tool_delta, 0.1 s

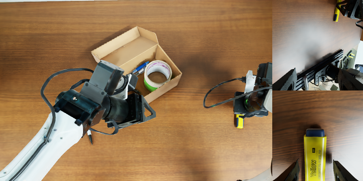R 367 896 284, 4 98 19, 99 0 -16, 41. L 33 713 199, 71 71 4, 71 -71 5, 48. Camera 916, 1 93 36, 100 -1 0

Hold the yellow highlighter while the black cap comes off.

R498497504500498500502 L500500500
